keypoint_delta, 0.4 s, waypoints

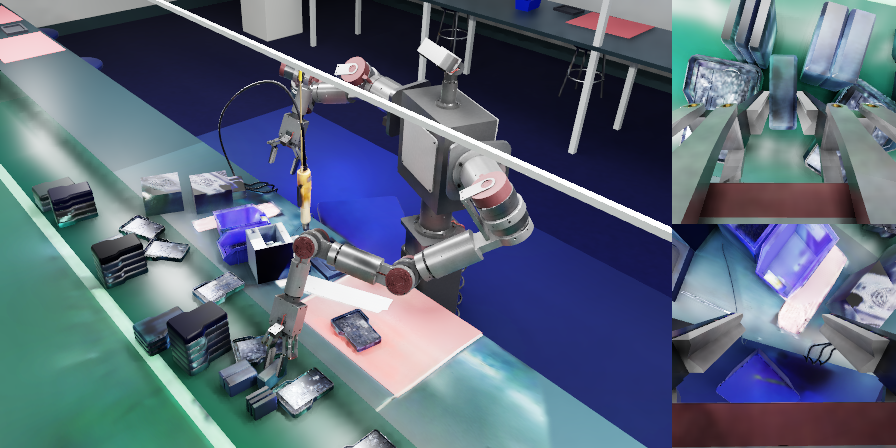R -195 1123 1990, -30 94 -13, -84 -20 50, 82. L -165 1277 1185, -25 91 -33, -79 0 61, 31. Camera 1320, 0 56 83, 100 0 0

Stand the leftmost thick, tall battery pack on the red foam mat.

R501500498500500500500500500 L521452528524499481476499519
